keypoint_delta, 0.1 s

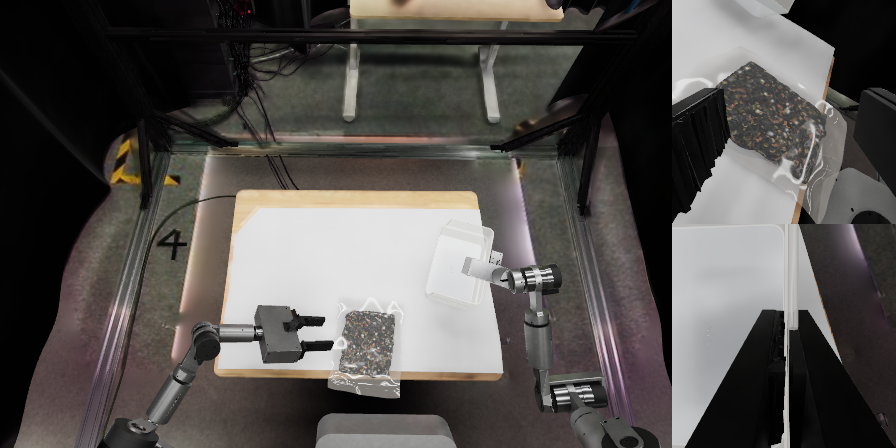R 379 1166 457, 8 90 43, 95 6 -31, 2. L -53 1156 287, 90 43 10, 29 -39 -88, 67. Camera 1292, -2 89 46, 100 2 0

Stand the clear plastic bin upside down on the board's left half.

R497500498503501499495501502 L495495507502496499496507502
